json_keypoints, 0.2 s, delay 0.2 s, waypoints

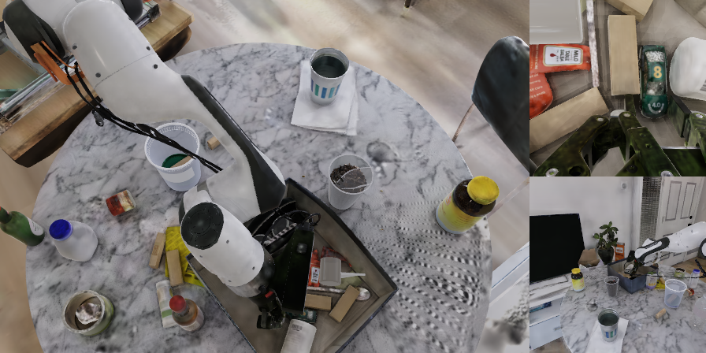R 854 -130 24, 42 11 -90, 48 -87 12, 38. Camera 914 -271 897, -29 34 -89, 76 65 0
{"arm": {"points": [803.7, -143.7, 131.7, 840.2, -104.7, 20.4, 868.3, -155.3, 27.1]}}

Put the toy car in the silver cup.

{"arm": {"points": [804.7, -142.9, 128.6, 841.8, -103.6, 17.5, 870.5, -153.9, 24.6]}}
